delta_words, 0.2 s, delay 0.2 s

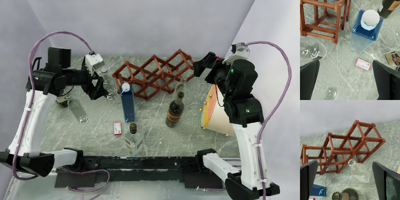R 239 517 474, -11 19 98, 94 33 5, 87. L -175 614 449, 72 53 45, 53 0 -85, 87. Camera 947, 3 85 52, 100 -4 0

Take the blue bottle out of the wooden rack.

L right 24 down 41 tipnear 3 cw 19 tipleft 9
